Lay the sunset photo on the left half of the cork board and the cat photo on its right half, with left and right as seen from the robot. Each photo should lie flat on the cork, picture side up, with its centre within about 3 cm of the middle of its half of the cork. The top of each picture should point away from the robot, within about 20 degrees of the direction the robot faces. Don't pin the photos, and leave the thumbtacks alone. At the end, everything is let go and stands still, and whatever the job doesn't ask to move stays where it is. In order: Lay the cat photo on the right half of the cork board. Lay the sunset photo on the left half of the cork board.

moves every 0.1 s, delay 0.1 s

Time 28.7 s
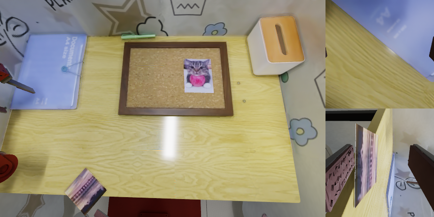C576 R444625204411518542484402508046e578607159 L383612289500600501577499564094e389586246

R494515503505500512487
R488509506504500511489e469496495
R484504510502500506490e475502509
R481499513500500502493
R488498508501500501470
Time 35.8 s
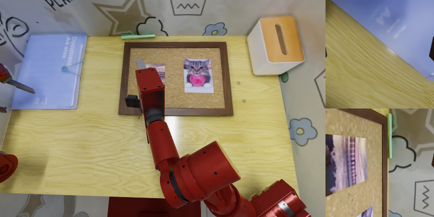C576 R483602303473551582502415553093e552600213 L383612289500600501577499564094e389586246

hold
hold
hold
hold
hold
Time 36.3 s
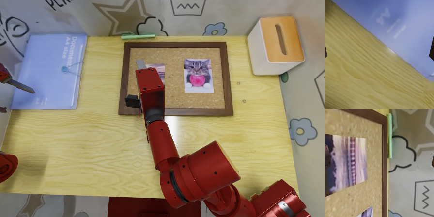C576 R483602303473551582502415553093e552600213 L383612289500600501577499564094e389586246

hold
hold
hold
hold
hold
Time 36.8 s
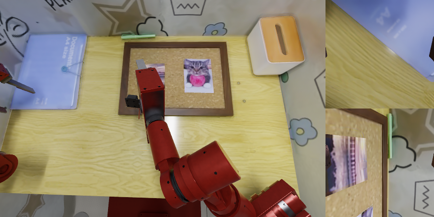C576 R483602303473551582502415553093e552600213 L383612289500600501577499564094e389586246

done
